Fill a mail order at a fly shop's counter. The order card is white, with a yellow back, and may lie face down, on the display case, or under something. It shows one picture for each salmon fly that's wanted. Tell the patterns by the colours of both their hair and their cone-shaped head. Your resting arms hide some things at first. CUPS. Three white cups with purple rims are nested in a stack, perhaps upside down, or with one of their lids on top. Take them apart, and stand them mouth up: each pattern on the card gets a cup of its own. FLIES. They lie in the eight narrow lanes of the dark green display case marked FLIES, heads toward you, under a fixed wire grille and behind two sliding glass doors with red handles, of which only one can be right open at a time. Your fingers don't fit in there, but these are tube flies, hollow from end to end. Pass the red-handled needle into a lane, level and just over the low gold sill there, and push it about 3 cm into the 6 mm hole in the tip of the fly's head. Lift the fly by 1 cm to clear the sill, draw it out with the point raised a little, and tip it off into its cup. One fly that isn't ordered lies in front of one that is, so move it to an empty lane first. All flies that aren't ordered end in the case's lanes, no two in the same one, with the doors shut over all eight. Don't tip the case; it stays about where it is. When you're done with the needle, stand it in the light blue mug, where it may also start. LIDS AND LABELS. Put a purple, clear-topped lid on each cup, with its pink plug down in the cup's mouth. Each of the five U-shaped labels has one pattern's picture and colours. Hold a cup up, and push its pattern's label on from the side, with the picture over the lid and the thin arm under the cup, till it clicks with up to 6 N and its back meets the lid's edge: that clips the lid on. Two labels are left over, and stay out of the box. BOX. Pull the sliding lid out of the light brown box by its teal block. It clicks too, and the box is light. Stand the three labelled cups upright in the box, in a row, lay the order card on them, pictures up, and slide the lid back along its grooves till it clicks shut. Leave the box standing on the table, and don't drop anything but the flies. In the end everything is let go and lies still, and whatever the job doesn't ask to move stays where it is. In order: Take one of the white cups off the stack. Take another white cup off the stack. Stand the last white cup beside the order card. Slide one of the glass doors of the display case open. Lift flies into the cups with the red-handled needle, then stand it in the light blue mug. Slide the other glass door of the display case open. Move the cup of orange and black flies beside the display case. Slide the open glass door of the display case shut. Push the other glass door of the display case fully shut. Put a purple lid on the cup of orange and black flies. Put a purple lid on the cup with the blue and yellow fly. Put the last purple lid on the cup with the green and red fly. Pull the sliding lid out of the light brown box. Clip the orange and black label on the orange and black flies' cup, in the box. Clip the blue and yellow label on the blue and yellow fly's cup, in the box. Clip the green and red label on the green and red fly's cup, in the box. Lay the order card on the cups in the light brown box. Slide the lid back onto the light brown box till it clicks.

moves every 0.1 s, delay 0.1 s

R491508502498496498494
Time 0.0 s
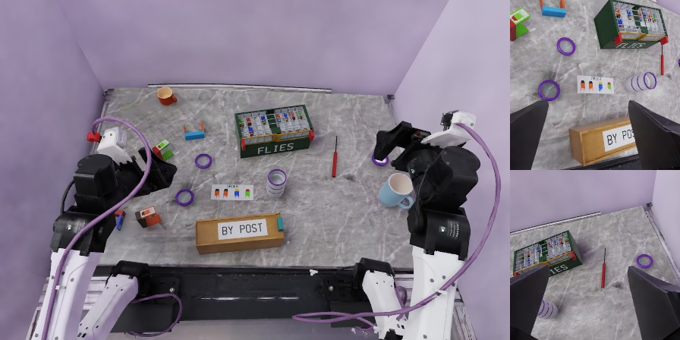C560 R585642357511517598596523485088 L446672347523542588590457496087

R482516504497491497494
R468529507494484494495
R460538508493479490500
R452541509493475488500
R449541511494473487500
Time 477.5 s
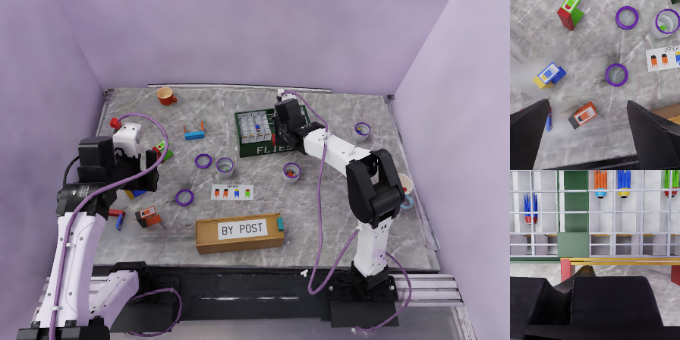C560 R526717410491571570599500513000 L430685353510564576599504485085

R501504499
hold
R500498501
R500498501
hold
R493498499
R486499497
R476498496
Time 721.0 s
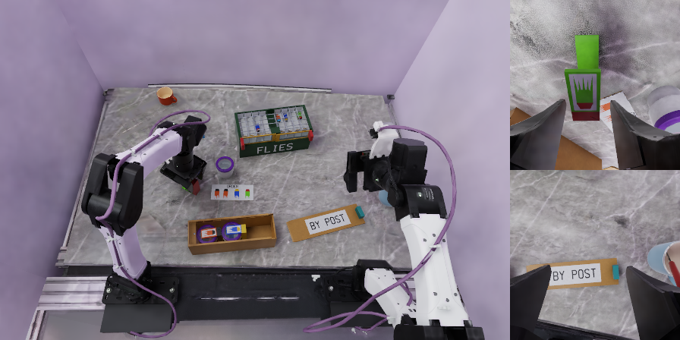C560 R574683357489565575599499515084 L458728369483598507552503586049

hold
hold
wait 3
L499481500
L500462500501501500500
L501457500502516500500
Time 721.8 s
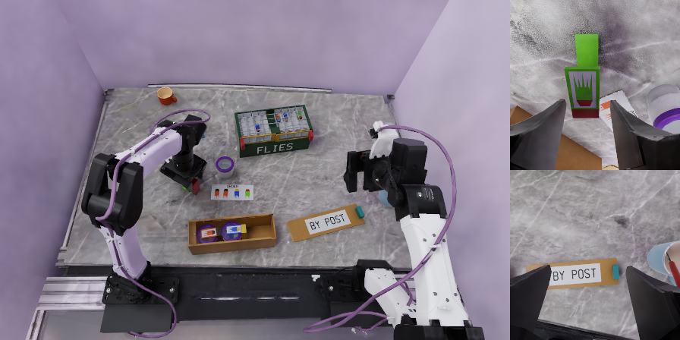C560 R574683357489565575599499515084 L458726369482598506552504586049

L501462497503532500500
L499477492503545500500
L499489492502553500500
L501496495503558499500
L502500497505560499500
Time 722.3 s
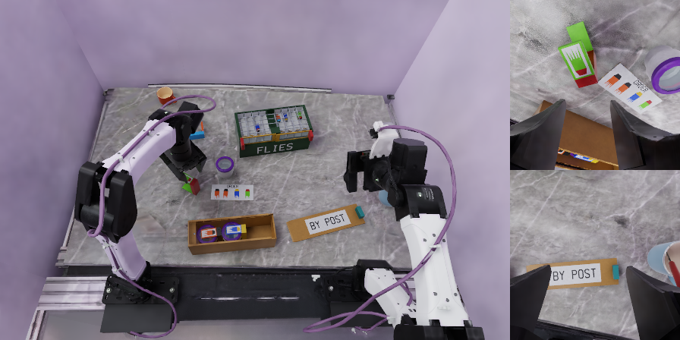C560 R574683357489565575599499515084 L458713368489598516583500555049

L503503498505561499500
L504502499507562498500
L505500501507562497500
L505500501507563497500
L504500502508562496500
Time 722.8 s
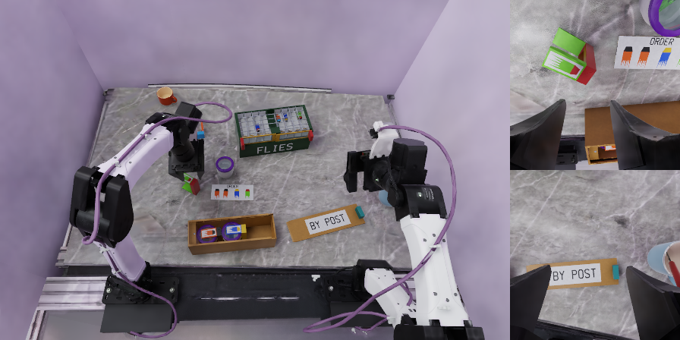C560 R574683357489565575599499515084 L458713366504598521600497495049

L504500502508562496500
L504500502508562495500
L505500501508562495500
L505499500507563495500
L505499498506562496500
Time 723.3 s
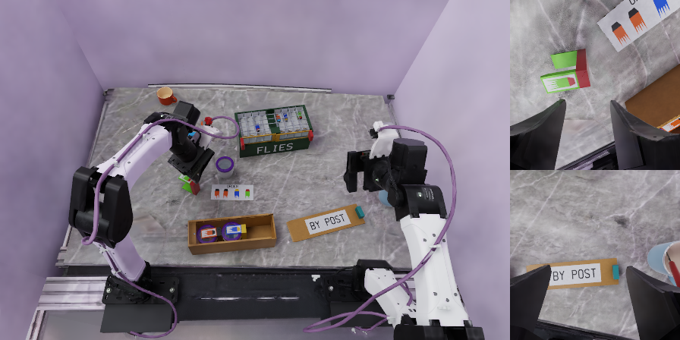C560 R574683357489565575599499515084 L457713367521596517573496431049

L505498499506562496500
L506500500505562495500
L507503498504562496500
L507504496502563496500
L506504495502562496500
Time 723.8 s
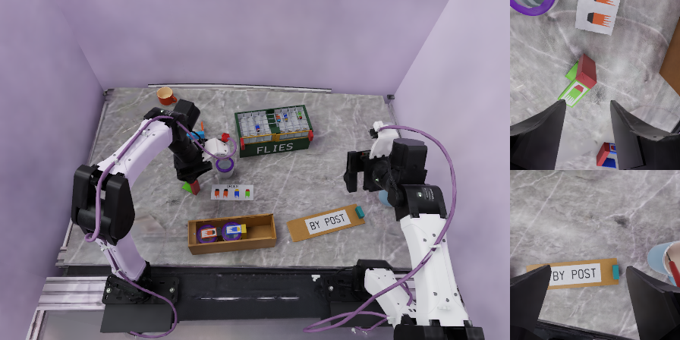C560 R574683357489565575599499515084 L457711368531595504510501401049

L507503494502563495500
L507504493500546495500
L507504493499530496500
L506505493497516496500
L506504495497508497500
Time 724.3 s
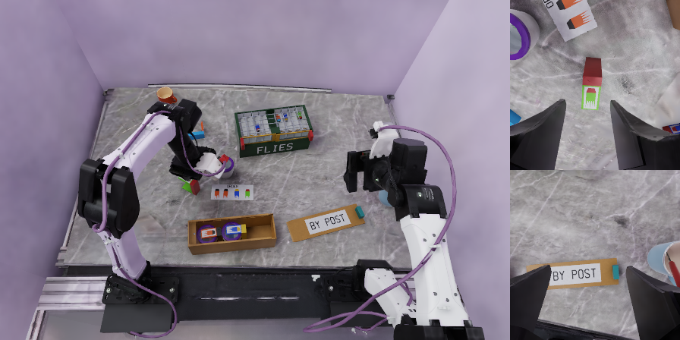C560 R574683357489565575599499515084 L458711369530595490454505411049

L505504496497504497500
L506505496497502497500
L504505497497501497500
L503504497497500498500
L502503497
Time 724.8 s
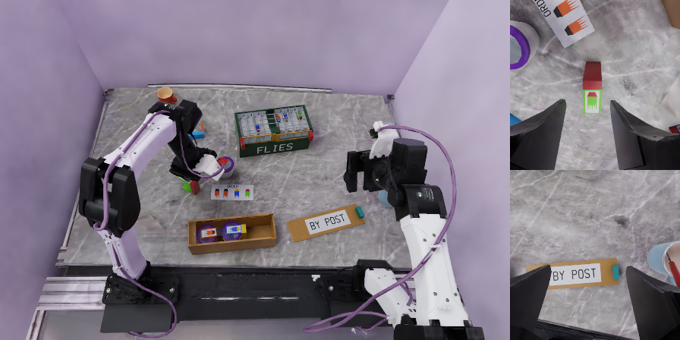C560 R574683357489565575599499515084 L459712368532594487451505413049

L501501498
hold
hold
hold
hold
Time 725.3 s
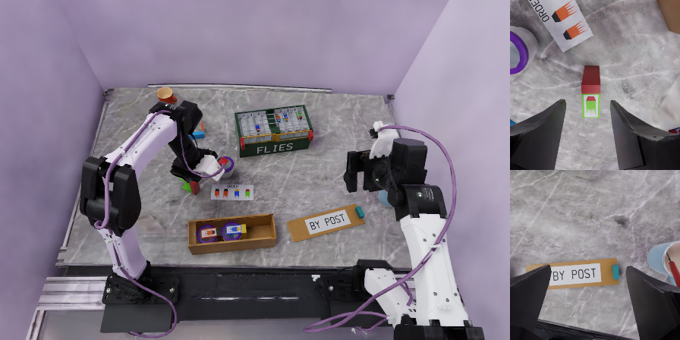C560 R574683357489565575599499515084 L459712368533593485450504413049

L497511501
L496519501
L495521501
L496524501
L496523504
L496522504
L496519503
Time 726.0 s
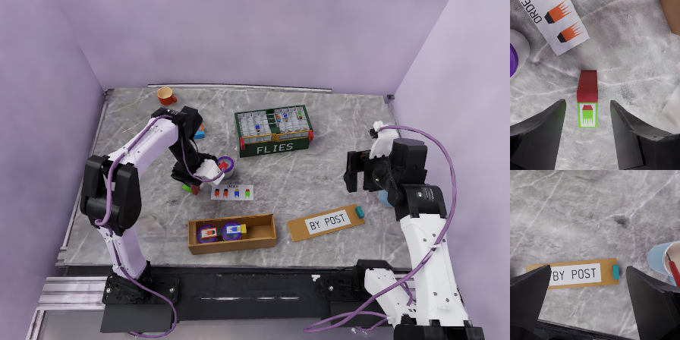C560 R574683357489565575599499515084 L459718367533593485451503413049

L497516503
L497515503
L497515503
L497516502
L497517501
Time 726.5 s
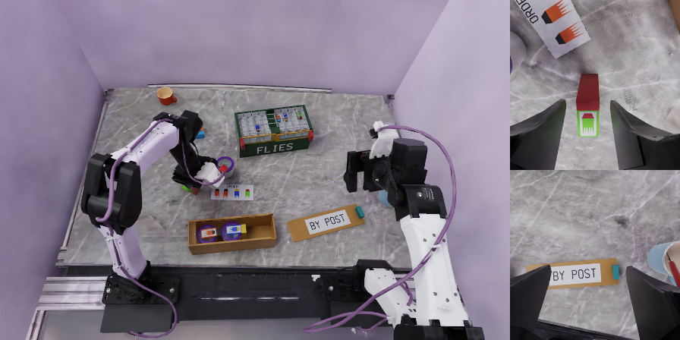C560 R574683357489565575599499515084 L459722368533593485451503413049

L497514501
L497511501
L497508502
L497507501
L496507500
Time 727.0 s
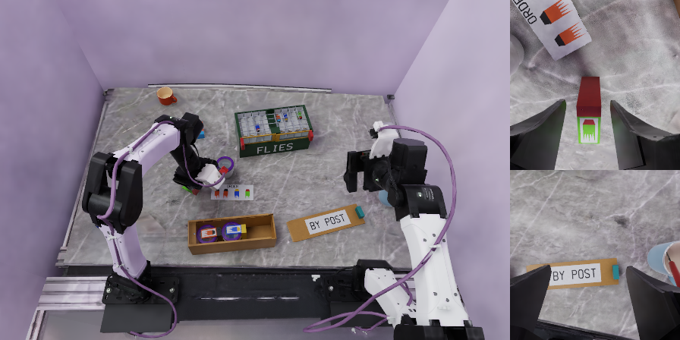C560 R574683357489565575599499515084 L459724368533593486451504413049

L496506500
L497504500
L499502501
hold
hold
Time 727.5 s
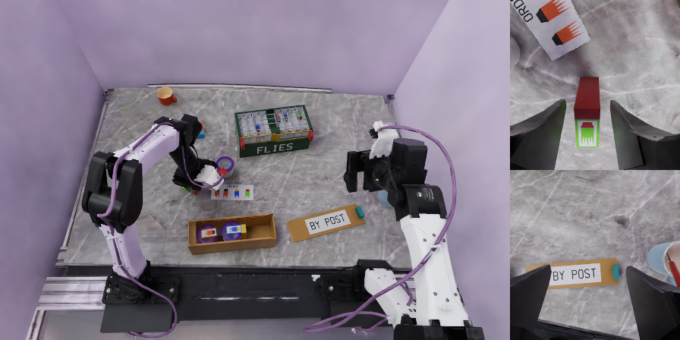C560 R574683357489565575599499515084 L458726368533593486451504413049

L499500499500501501460
L499500499500501501460
L499500499500501501461
L499500499500500501476
L499500499500500501475
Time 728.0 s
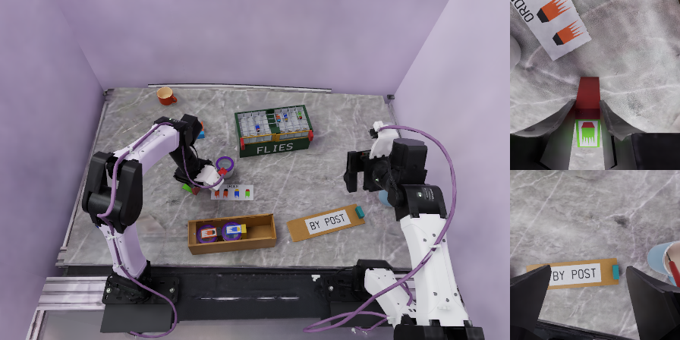C560 R574683357489565575599499515084 L458726368533593486451504413026

L499500499500500501475
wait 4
R493504505498499500500 L499483499
R487507510497497500500 L499467499
R482512515495495501500 L496454498501495499490
R479511519495495501500 L496443500503489496490
R478511520496495501500 L491448495505479492490
R477508520497495500500 L487453492505470489490
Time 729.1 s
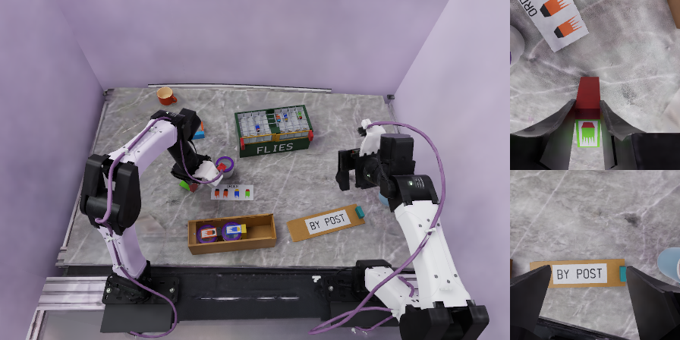C560 R568690360485573567598501521084 L456717367532594488455504411026

R476504520499496500500 L484458490506459485490
R476504520499496500500 L484464489506452482490
R476505519499497500500 L485465492508447480490
R476506518499497500500 L486463496510445478490
R475507517500497500500 L487461499512444477490
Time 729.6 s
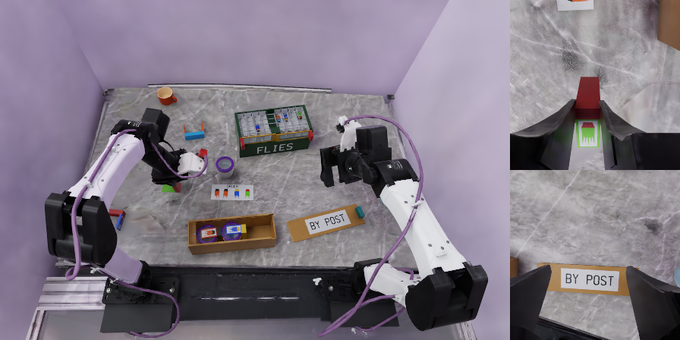C560 R559696364481577561596502528084 L446707360541590512501513401026

R474507516500496500500 L486461501512443476490
R474508515499496500500 L485461502512443476490
R474508514499496500500 L483460503512443476490
R474509513499497500500 L481460503512443477490
R473509512500497500500 L477460503513442478490
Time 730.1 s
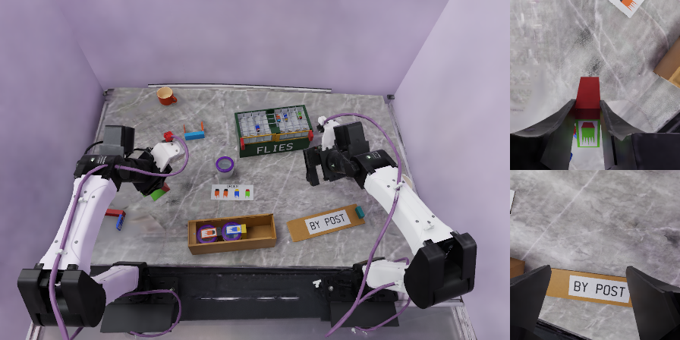C560 R549703368477581553594503535084 L437696353535577553570516430026

R472509511500497500500 L476462503513444479490
R472508511501497500500 L475464503512446481490
R471508512502497501500 L482471507510461485490
R471507512503497501500 L488479511508475490490
R470507513504497502500 L494484513507486493490
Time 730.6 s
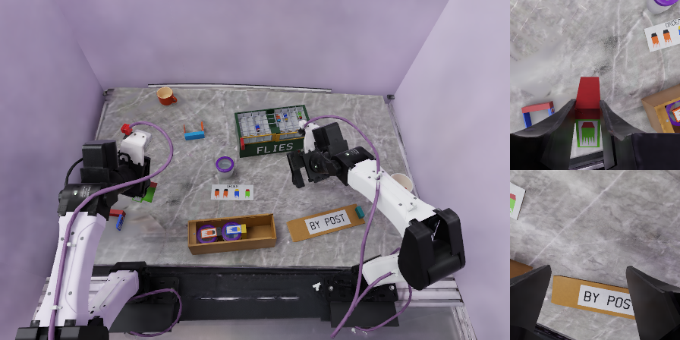C560 R540710369475583549592503540084 L431689349513569571596507475026

R469506513504497503500 L496485513508492496490
R468505514505496504500 L498485513508495497490
R468505514505496504500 L498485513508496498490
R466504514506496505500 L499486512508497498490
R465503514507496506500 L499488510507498499490
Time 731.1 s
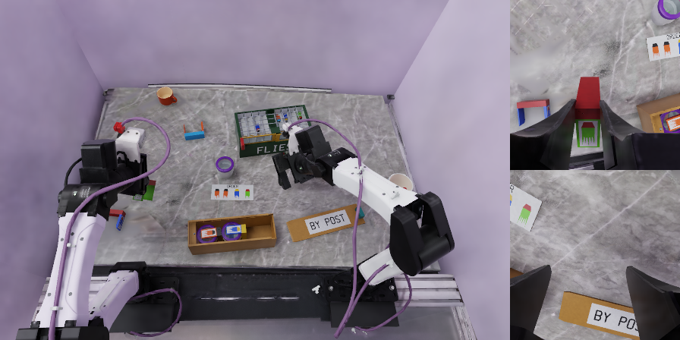C560 R530715371471582549589504546084 L431688350510568573599504483026

R473499512506497505500 L500490507505500500490
R483496510505499504500 L500493503
R491495507503500503500 L500496500
R494495505502501502500 L500497499
R494496503 L500497499
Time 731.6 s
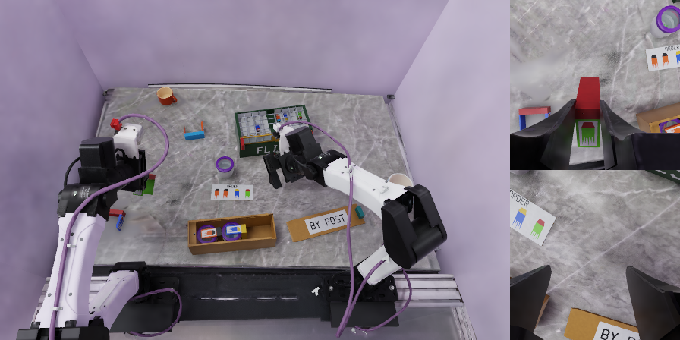C560 R524716373466579551587506549084 L430686352509564576599504485026

R495496503 L500498500
R495496503
R496497503
R498497503
R499498502
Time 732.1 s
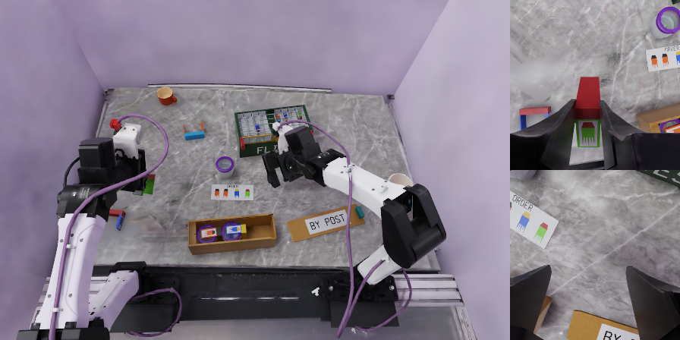C560 R523715374466579552587506548084 L430685352509563577599504485026

hold
hold
L500502499
L500502499
L500502499
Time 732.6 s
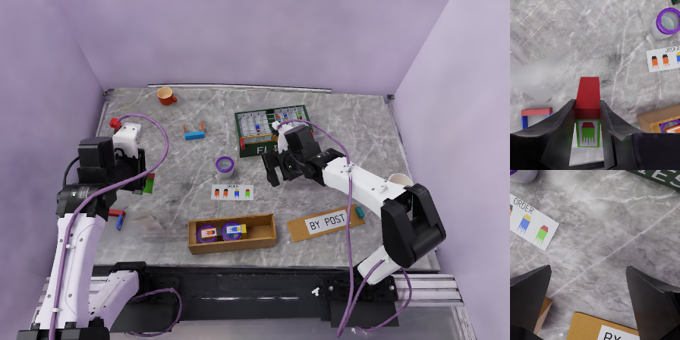C560 R523715375466578552587506548084 L430685353509563577599504484026

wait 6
R491503501502498502500
R482505503503496503500
R473506506505495506500
R469507507506494507500
R467504508508494509500
R466502507508494510500
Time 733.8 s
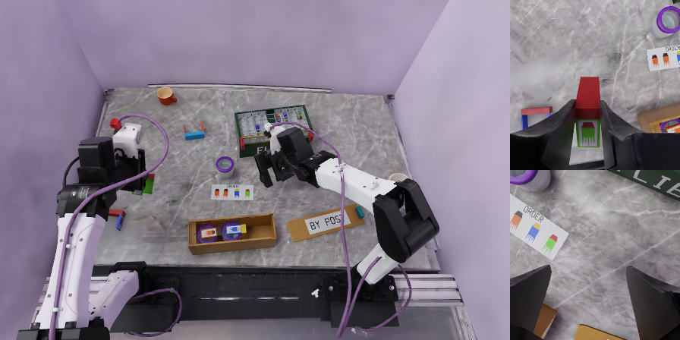C560 R516717376461575554585507552084 L430685352509564577599504484026

R466501505508494511500
R467503502508493511500
R467504498507493511500
R466505496507492512500
R465503494507492512500
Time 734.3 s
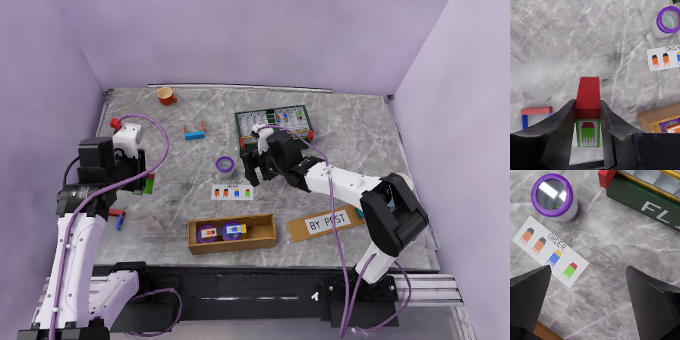C560 R503716378450564558580509559084 L430685352509564577599504484026

R466502494507491513500
R466500492507491513500
R466498490507491513500
R466498489508491513500
R466497489508490514500
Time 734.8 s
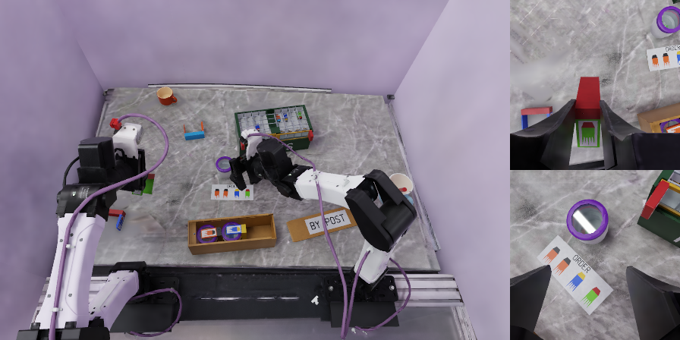C560 R491716377438553559574512566084 L430685352509564577599504484026

R468498494510491514500
R469498498512491513500
R475499509515494511500
R482500515516495509500
R490497515514497507500
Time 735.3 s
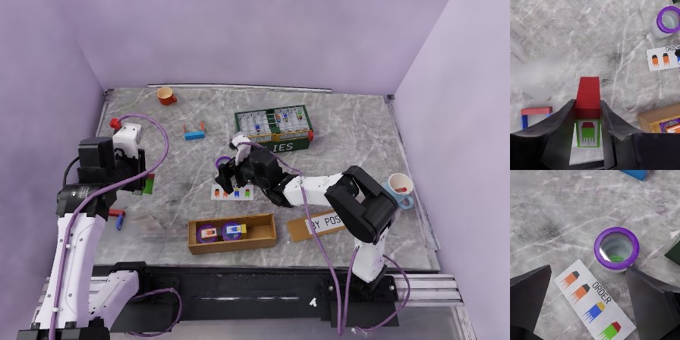C560 R479718377428537559567513573084 L430685352509564577599504484026

R495494517513498505500
R498489518512499504500
R500490519511499503500
R500491518510500502500
R503492518509500502500
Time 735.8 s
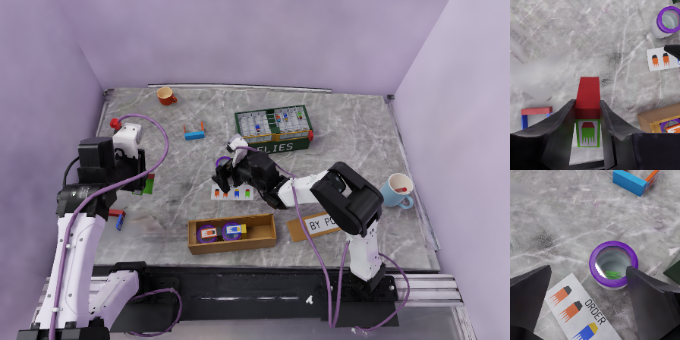C560 R477720381427530561566508575084 L430685352509564577599504484026

R504492517508500501500
R504493517508501501500
R505494517507501501500
R504494515507501501500
R504494512506500501500
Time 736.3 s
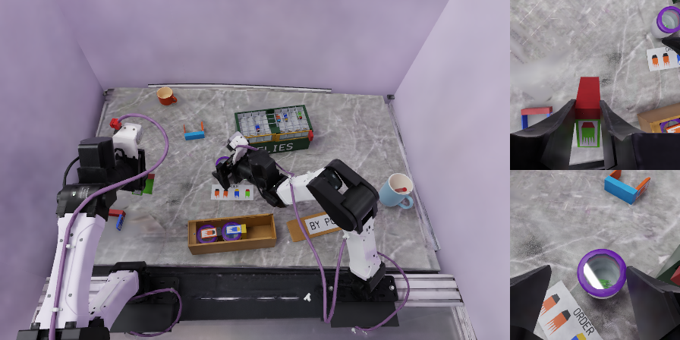C560 R477720385427527563566504575084 L430685352509564577599504484026

R504492510505500501500
R504491508505500501500
R503492507504500501500
R503492507504500501500
R503492507504500501500
